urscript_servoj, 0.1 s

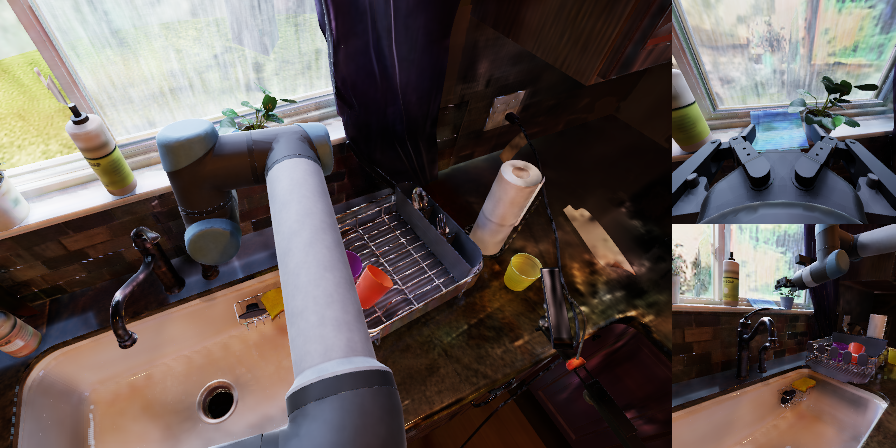R joints -192 -68 67 15 87 -181, 778 -10 374, 96 -15 -24, -15 -99 0, 85. Camera 151 -1 861, 58 -26 -77, -41 -91 0
servoj([-3.3431, -1.1891, 1.1675, 0.2680, 1.5221, -3.1528])
rq_move(1)

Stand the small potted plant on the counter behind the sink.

servoj([-3.4638, -1.2059, 1.3318, 0.1571, 1.5120, -3.1582])
rq_move(0)
